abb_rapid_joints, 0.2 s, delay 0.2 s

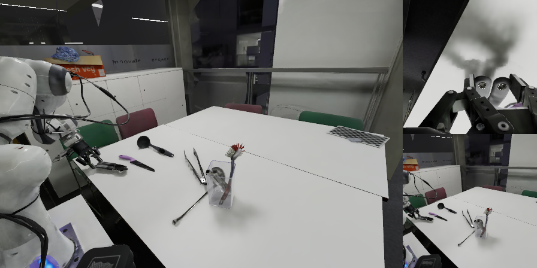R joints 48 43 22 -102 -45 114 157, 295 476 33, 28 -45 -85, 86 51 2, 52. Camera 107 -586 586, 65 64 -42, 68 -73 -6
MoveAbsJ [48.3,43.2,21.8,-102.3,-45.5,114.0,157.3], vmax, fine, tool0;
g_MoveTo 52.0;

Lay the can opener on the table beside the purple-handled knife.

MoveAbsJ [51.5,44.9,18.1,-99.8,-41.6,116.2,155.2], vmax, fine, tool0;
g_MoveTo 72.2;
